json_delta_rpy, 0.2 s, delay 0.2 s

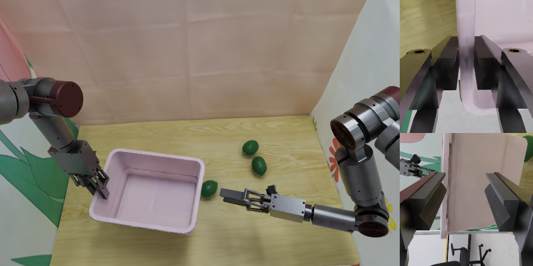R 288 -62 253, 40 89 -21, 5 -25 -97, 38. L 340 281 242, -19 -12 -97, -28 -95 17, 12. Camera 13 43 993, 55 -6 -83, -11 -99 0

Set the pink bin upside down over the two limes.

{"right": {"position": {"x": 1.1, "y": 10.2, "z": 2.4}, "rotation": {"roll": 3.2, "pitch": 0.6, "yaw": 1.1}, "grip": 0.45}, "left": {"grip": 0.00}}
